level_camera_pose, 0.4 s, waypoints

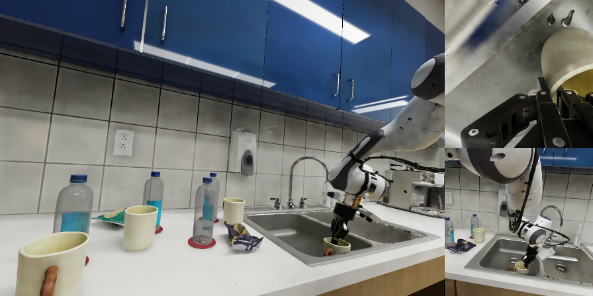R 498 310 783, -25 96 7, -28 0 -96, 9. Camera 271, -1 -6 100, 100 -8 0
R624577446475596507472500404009

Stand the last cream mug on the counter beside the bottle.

R624564445475596507472500404000
